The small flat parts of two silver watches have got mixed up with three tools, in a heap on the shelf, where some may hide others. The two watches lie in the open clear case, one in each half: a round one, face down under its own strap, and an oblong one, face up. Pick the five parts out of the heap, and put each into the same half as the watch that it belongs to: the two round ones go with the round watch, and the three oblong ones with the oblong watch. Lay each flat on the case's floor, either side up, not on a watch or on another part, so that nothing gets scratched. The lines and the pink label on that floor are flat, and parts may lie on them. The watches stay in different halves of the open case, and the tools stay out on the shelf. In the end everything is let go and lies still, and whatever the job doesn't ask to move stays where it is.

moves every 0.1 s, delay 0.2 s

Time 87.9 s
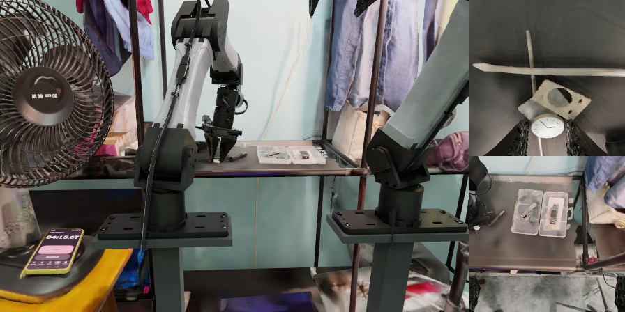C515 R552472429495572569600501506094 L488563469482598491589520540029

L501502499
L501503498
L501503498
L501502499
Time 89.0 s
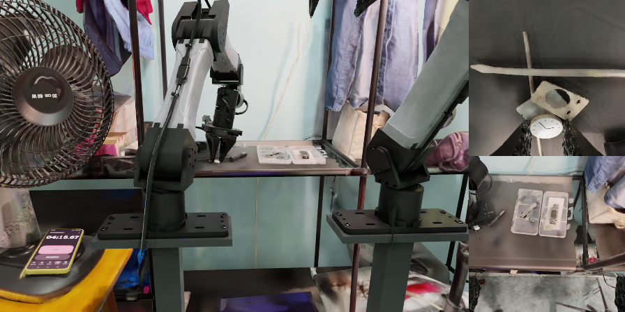C515 R552472429495572569600501506094 L488563469482598490590520540023

L500502498499500500493
L500502498499500500495
L500502498499500500495
L500502498499500500506
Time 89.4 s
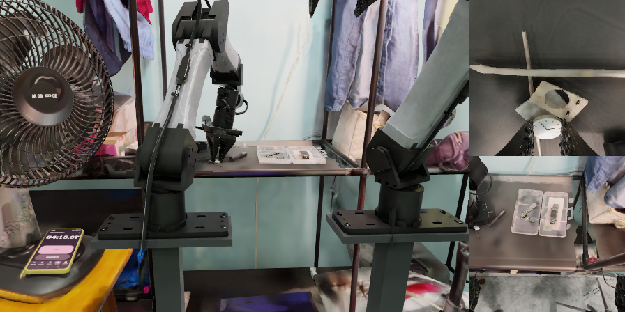C515 R552472429495572569600501506094 L488563470482598491590520540021

L500502498
L500501498
L500501498
L500501498
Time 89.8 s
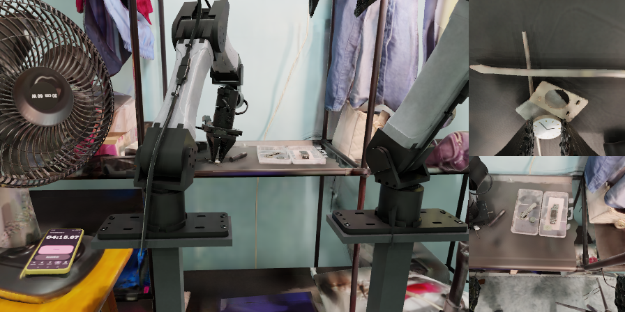C515 R552472429495572569600501506094 L488563470482598490590520540021

L500501498
L500501498
L500501498
L501487501504500499500
L502473505508500498500
L503458508509505497500
L505442512511510495500
L516435515511517493500
L527429517511522492500
L538439513510525491500
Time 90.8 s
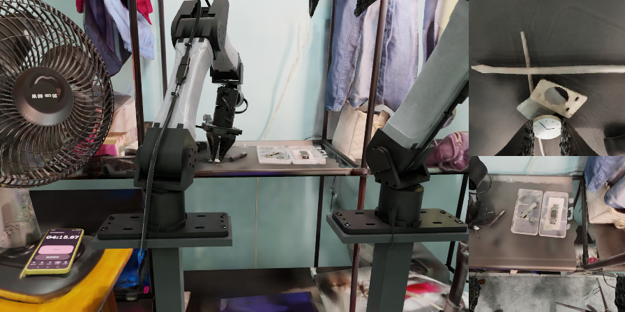C515 R552472429495572569600501506094 L488563469483598491591519537021

L546453505507527491500
L550464500505527491500
L549467502506527491500
L548472505506526490500
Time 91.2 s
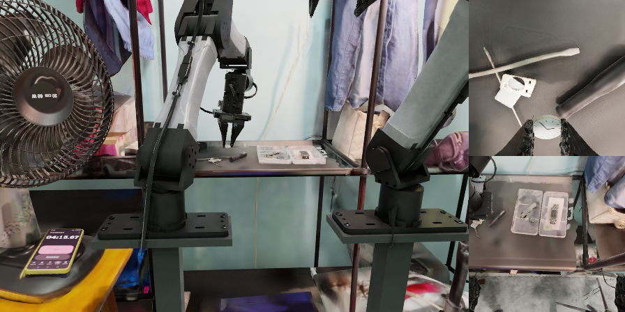C515 R552472429495572569600501506094 L496553474487599500598513517021

L547478505506526490500
L546486507506525490500
L542493508505523491500
L537495510506520491500
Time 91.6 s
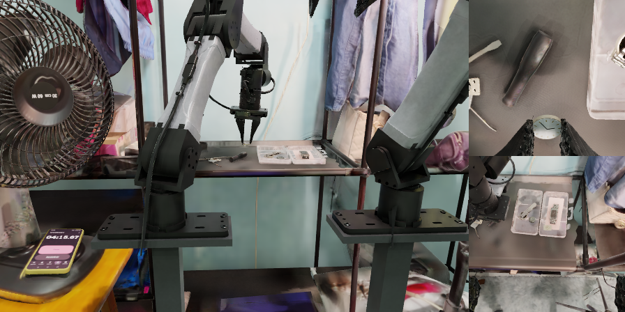C515 R552472429495572569600501506094 L511551473494600503599507488021

L532494512507515492500
L529490514508511492500
L526489513507508492500
L524489513507506493500
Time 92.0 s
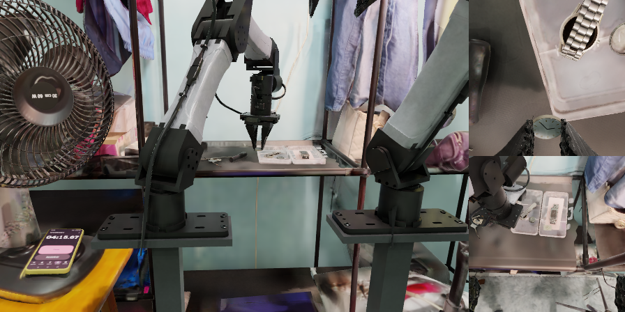C515 R552472429495572569600501506094 L518555472497600501596504471021

L522487513507505493500
L520483514507504493500
L520483514507503493500
L521484513507502493500
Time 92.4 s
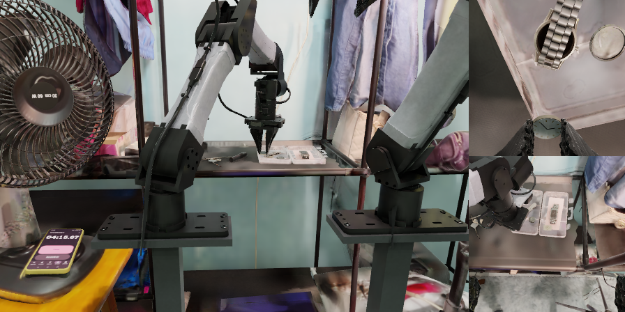C515 R552472429495572569600501506094 L522558472498600501594503465021

L519484511507502493500
L519484511507502493500
L518483511507501493500
L516483511506501494500
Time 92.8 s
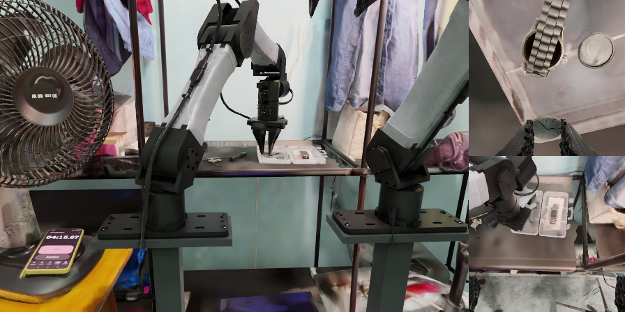C515 R552472429495572569600501506094 L523558472498600501593502464021

L515483510506501494500
L514483510506500494500
L513481510506500494500
L513481510506500494500
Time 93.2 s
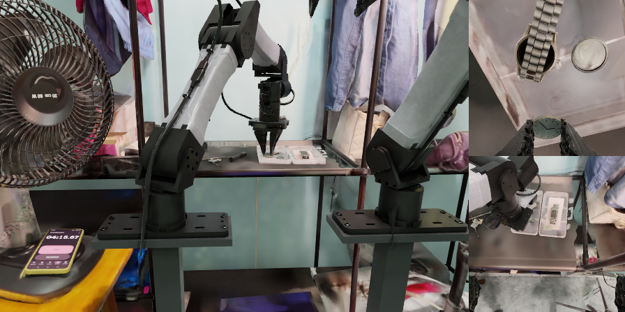C515 R552472429495572569600501506094 L525559473499600502593502463021

L512482510506500494500
L509485508505500496500
L505488505503500497500
L502489504503500498500
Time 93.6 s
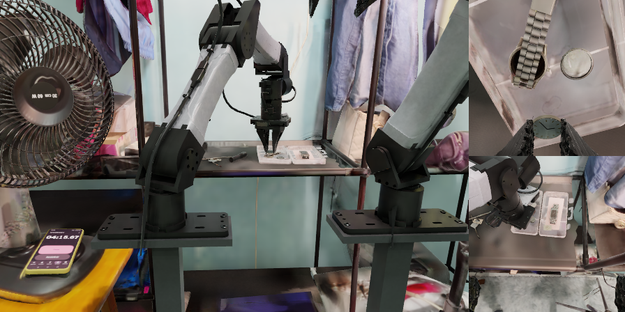C515 R552472429495572569600501506094 L527557474502600504593500462021

L501491502
L499493501
L499493500
L499494500
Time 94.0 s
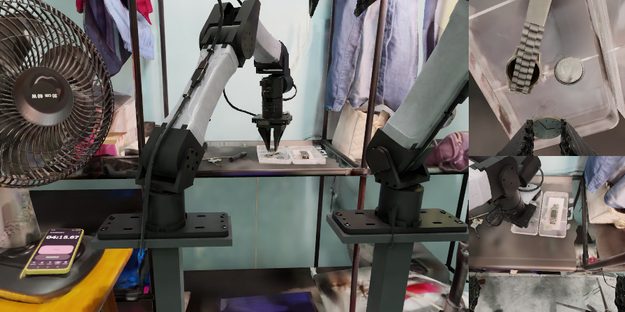C515 R552472429495572569600501506094 L528556475503600506593499462021

L499496499
L498500499
L498503498
L498505498
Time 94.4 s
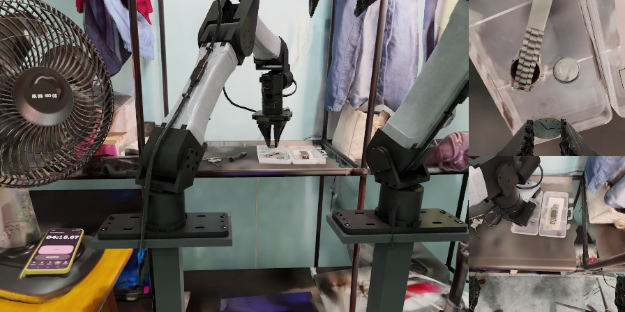C515 R552472429495572569600501506094 L528554476505600508593499462021

L498504498
L498504499
L499503499
L499502499
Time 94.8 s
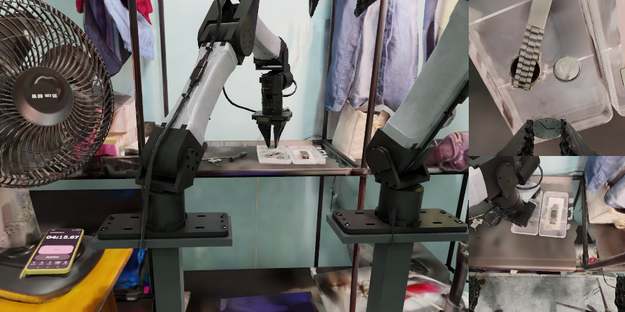C515 R552472429495572569600501506094 L528554475504600508593499462021

L499502500
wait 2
L501505498499500501500
L503509497498499502500
L502514496497499502500
L501518496496499503500
L500518496496500503500
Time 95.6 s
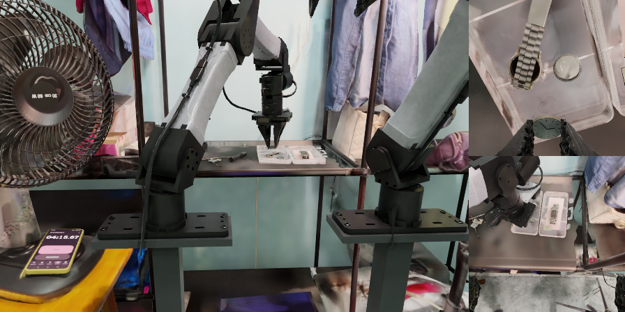C515 R552472429495572569600501506094 L528554475504600507593499462021

L499521496496500503500
L499524495495500503500
L499524495495500504500
L499526495494500504500
L498527495494500504500
L498526495495500504500
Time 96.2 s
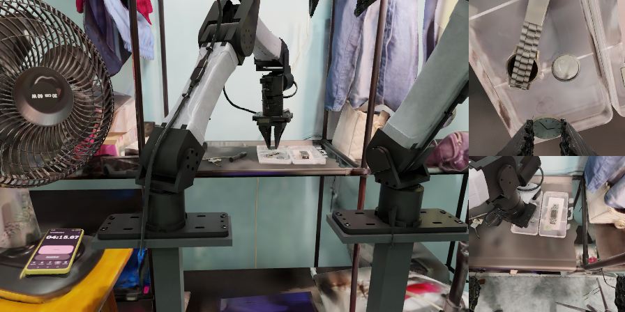C515 R552472429495572569600501506094 L528555475504600507593499463021

L499523495495500504500
L499522495496500503500
L498523495495500504500
L498522495495500504500
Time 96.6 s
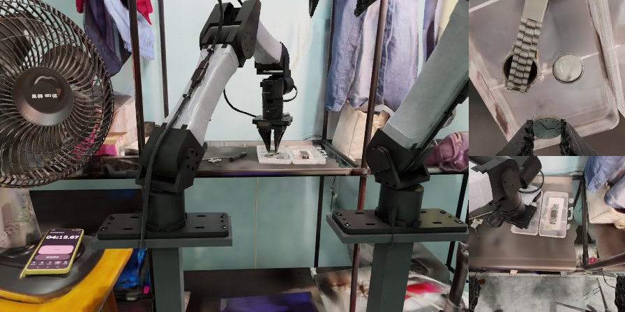C515 R552472429495572569600501506094 L528557474503600505593499463021

L499521495495500503500
L499519496496500503500
L499518496496500503500
L499518496496500503500
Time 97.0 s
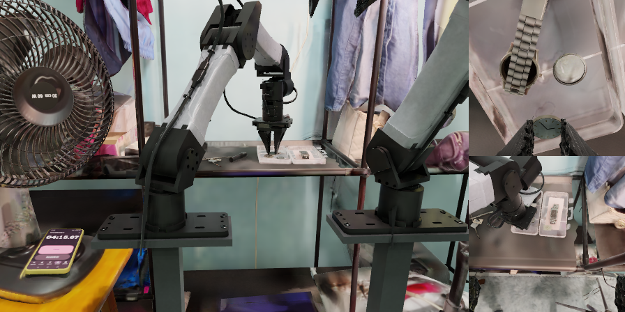C515 R552472429495572569600501506094 L528559474503600504593499463021

L499515497497500503500
L500508498
hold
hold
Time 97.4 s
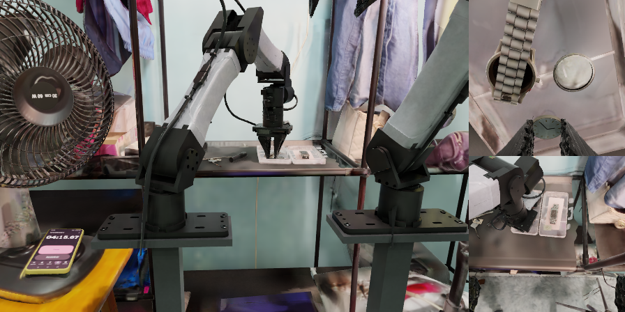C515 R552472429495572569600501506094 L528563473501600501593499463021

hold
L501499501501500500514
L501499501500500500506
L502485503503500498500
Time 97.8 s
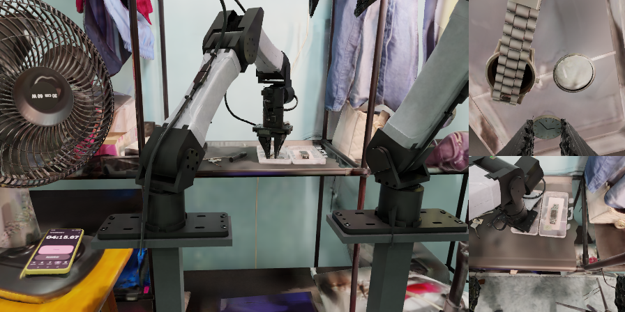C515 R552472429495572569600501506094 L528563473501600501593500463021

L502471506506500496500
L503460509507506496500
L503448510507512495500
L500441511506519496500
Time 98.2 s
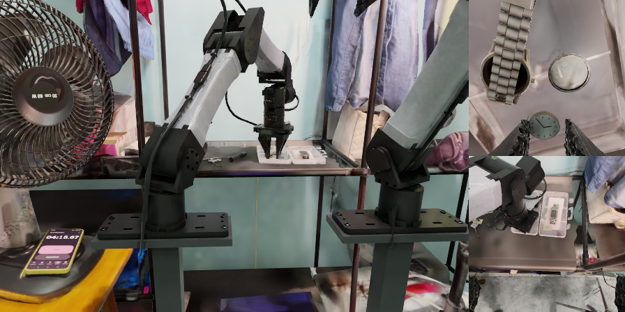C515 R552472429495572569600501506094 L529563473501600501593500462027

L493443505503524498500
L481455497499527500500
L472468492496528502500
L463480490494529502500
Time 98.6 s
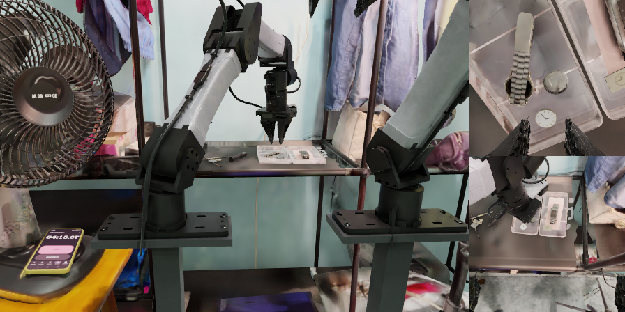C515 R552472429495572569600501506094 L531552479505599509587500451027

L461483492495529501500
L463485492496530500500
L466485491497531500500
L467485489497531499500
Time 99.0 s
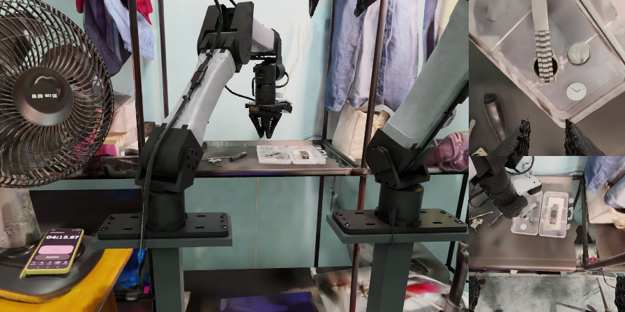C515 R552472429495572569600501506094 L522548480502600505570502429027

L467482489497531499500
L467482490498531498500
L467484490498531498500
L468488489497531498500
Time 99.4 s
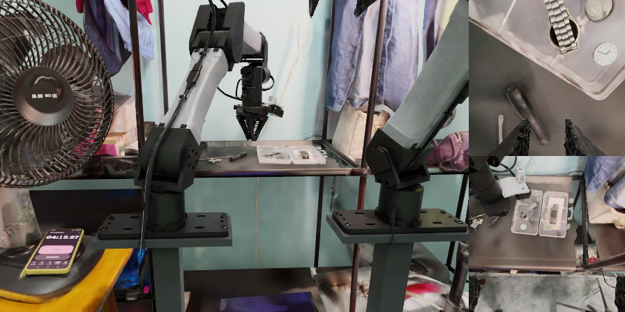C515 R552472429495572569600501506094 L512549480501600501549501413027

L470491491498531498500
L471494492498531498500
L473496492499529498500
L480492495501523498500
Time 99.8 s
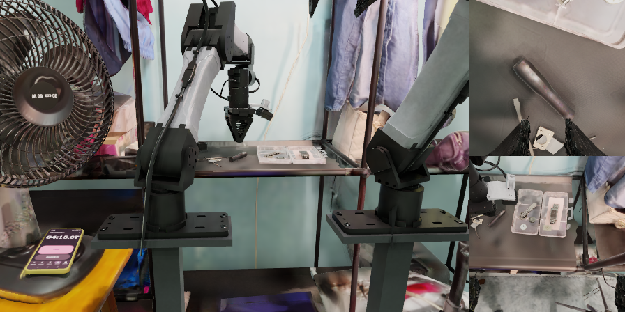C515 R552472429495572569600501506094 L503551479500600497524497403027

L483491497502517498500
L486488500503513498500
L485488500503510498500
L485488500503508498500
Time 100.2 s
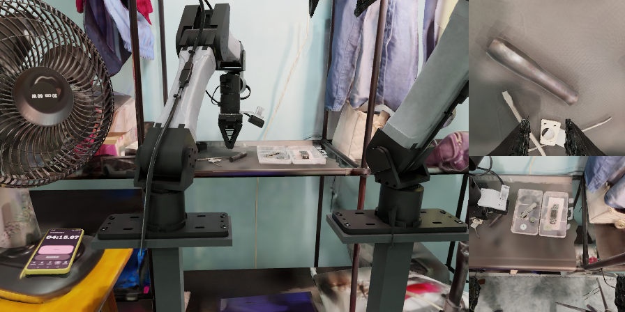C515 R552472429495572569600501506094 L497555477499600493504493400027

L485489499503507498500
L486488499503505499500
L487488499503504499500
L489485499503503499500
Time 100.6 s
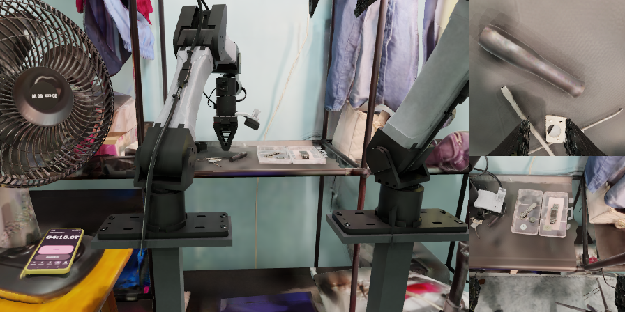C515 R552472429495572569600501506094 L495557478499600493498493400027

L490485498503502499500
L489485498503501499500
L490485498503501499500
L491483498503501499500
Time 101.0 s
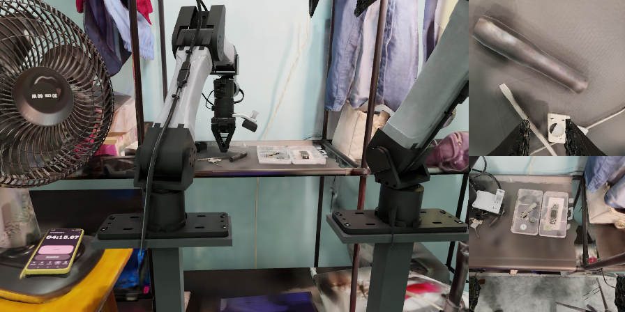C515 R552472429495572569600501506094 L493558478499600493496493400027

L492482498503501499500
L493482498503501499500
L493482498503501499500
L493482498503501499500
L494483498503501499500
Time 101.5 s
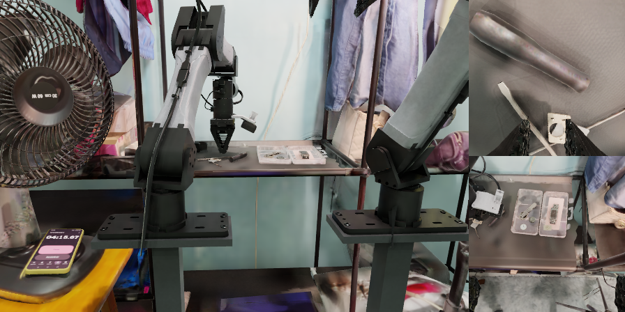C515 R552472429495572569600501506094 L493559478499600493496493400027

L496489499
L499497498
L501503498
L501505497
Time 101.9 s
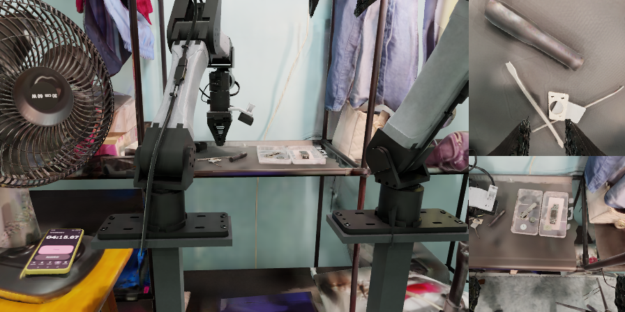C515 R552472429495572569600501506094 L491553478500600498495498400027

L501505497
L501504498
L501503499
L501502499
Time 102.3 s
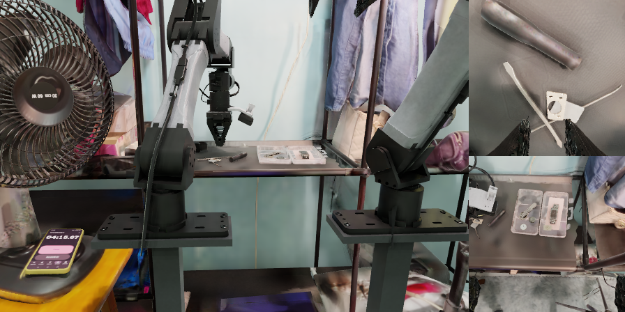C515 R552472429495572569600501506094 L491553478500600497494497400027

L501502500
L501502499
L501502500
L501502500
L501502500
L501502500
L501502500
L501502500
L501502500
L501502500
L500507499498500500500
L499511497496500500500
L498515496495500500500
L499516495495500501500
L499510496496500500500
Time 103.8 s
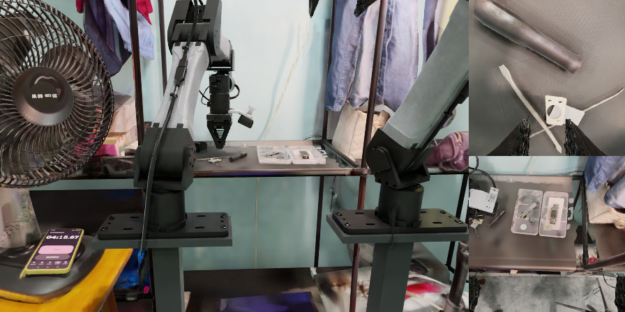C515 R552472429495572569600501506094 L491556478500600495494495400027

L499508496497500500500
L499508496497500500500
L498507497
L498508496497500501500
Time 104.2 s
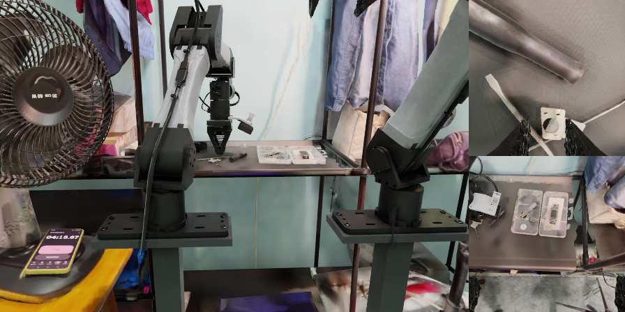C515 R552472429495572569600501506094 L490559477499600492495492401027

L498509496497500501500
L498508496497500501500
L498507496
L498507496
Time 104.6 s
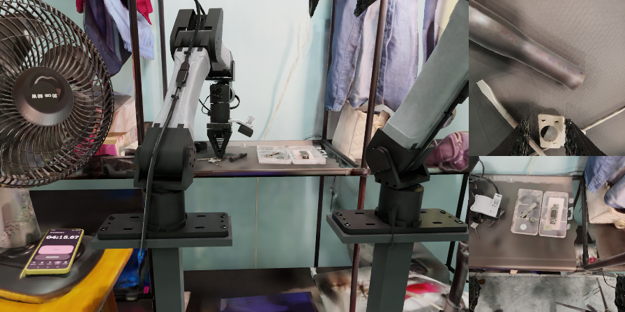C515 R552472429495572569600501506094 L490562476499599489495489401027

L498506496497500501500
L498506497
L498505497
L498503497
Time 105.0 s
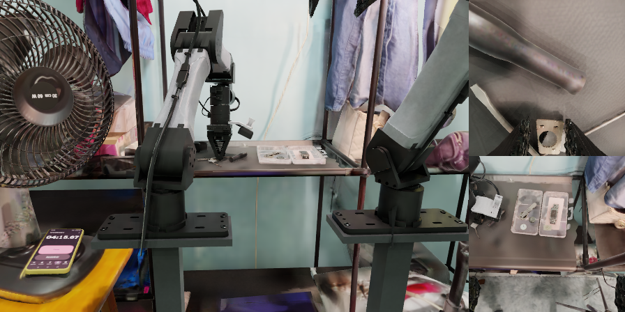C515 R552472429495572569600501506094 L490563476499599488495488401027

L498503496
L498503496
L498503496
L498503496
L498503497
L498503497
L498502497
L498502497
L498502497
L498502497
L498502497
L498502497499500500495
L499502497499500500495
L499502497499500500492
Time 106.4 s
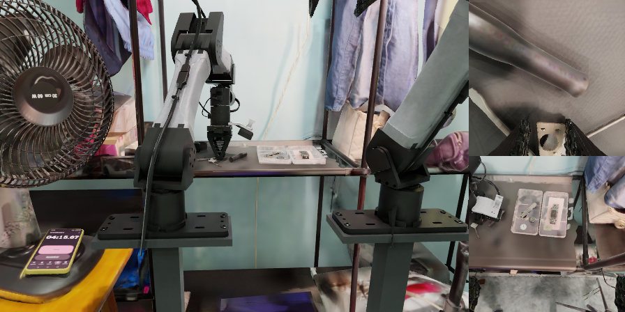C515 R552472429495572569600501506094 L490564476499599487495487401026

L499502497499500500492
L499502497499500500492
L499502497499500500494
L499502497499500500495
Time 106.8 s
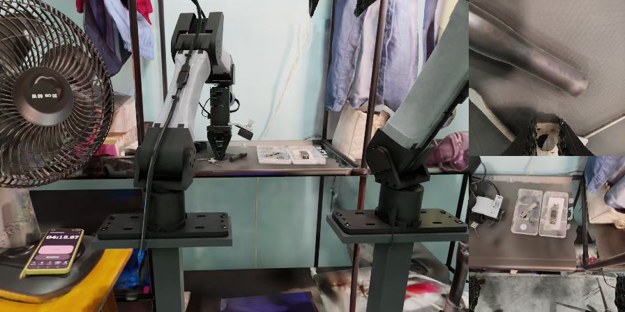C515 R552472429495572569600501506094 L490564476499599487495487401017

L499502497499500500495
L499502497499500500506
L499502498
L499502497
L499502497
L499502498
L499502497
L499502498
L499502498
L500487501503500499500
L501473504507500499500
L506453508511500496500
L511433513514500494500
L526431516518499492500
L526437519518499492500
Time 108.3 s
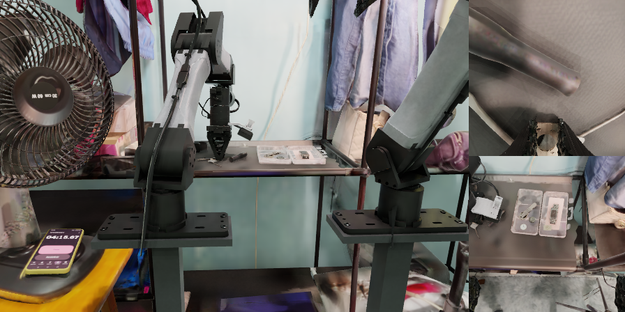C515 R552472429495572569600501506094 L490563474498599486495486401017

L536446515518498491500
L546455513517499491500
L556460513517498489500
L561463513519498488500
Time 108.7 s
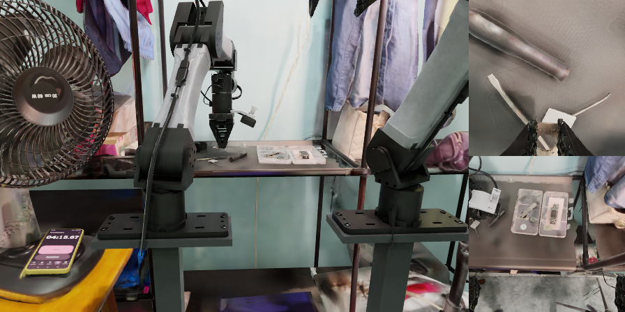C515 R552472429495572569600501506094 L494554476500600491495491400017

L561465516520497487500
L561465518521496486500
L562464522523496485500
L563463522523496485500
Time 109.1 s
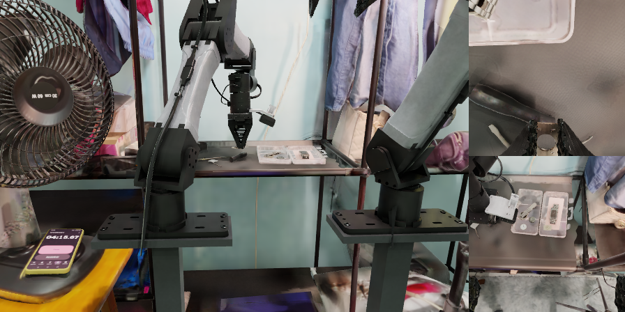C515 R552472429495572569600501506094 L507554473503600494494494400017

L564462522523496484500
L566462523523496483500
L565462522522496483500
L566463522522496482500
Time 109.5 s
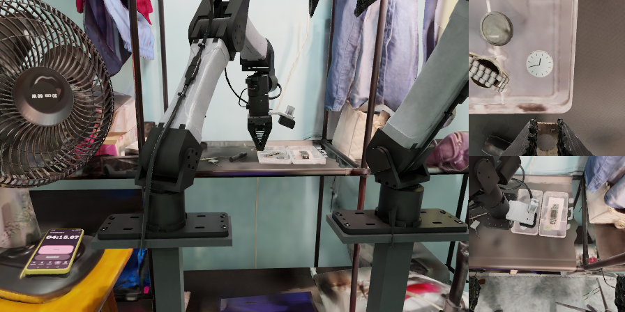C515 R552472429495572569600501506094 L521555472507600501495501400017

L567466521522496482500
L566469520522496482500
L565470521521497482500
L561470523521497482500
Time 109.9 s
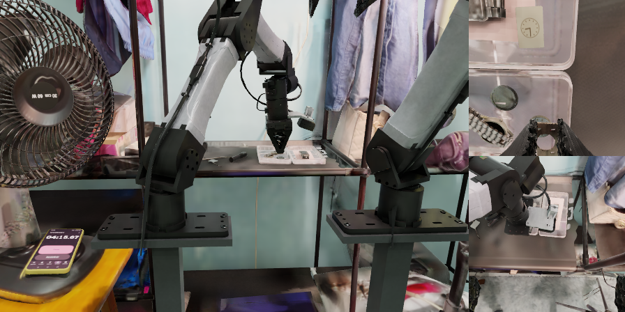C515 R552472429495572569600501506094 L535557471511599508496508400017

L555470524520496483500
L545472523518496485500
L540473523516497487500
L537475522515497488500
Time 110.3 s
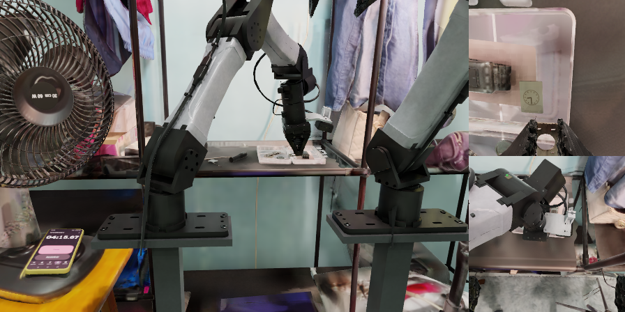C515 R552472429495572569600501506094 L547558470517597515497515401017

L536477521514498488500
L536477521513498489500
L535476521513498489500
L532473522513498489500
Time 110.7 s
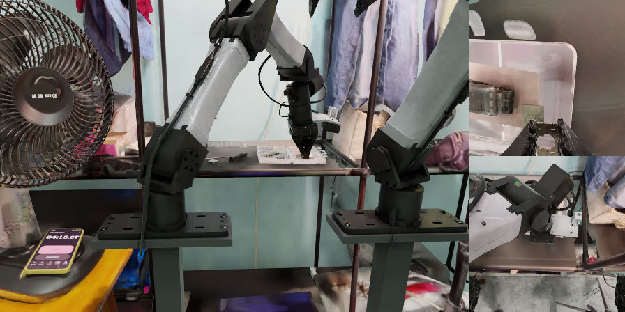C515 R552472429495572569600501506094 L552559470520596518500519402017

L532471522514499489500
L534470522513499489500
L534471522513499489500
L534470521513499489500
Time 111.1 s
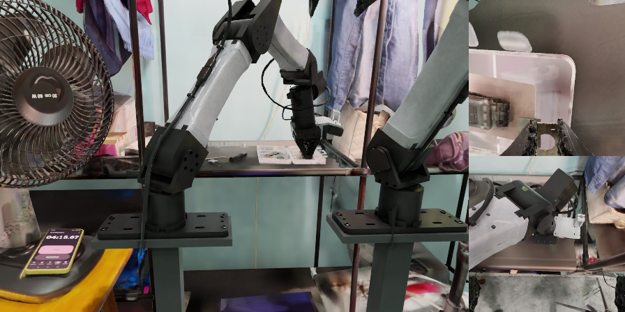C515 R552472429495572569600501506094 L553560470519596519500519402017

L529470520513499489500
L528469521512499489500
L527469521512500489500
L527469521512500489500
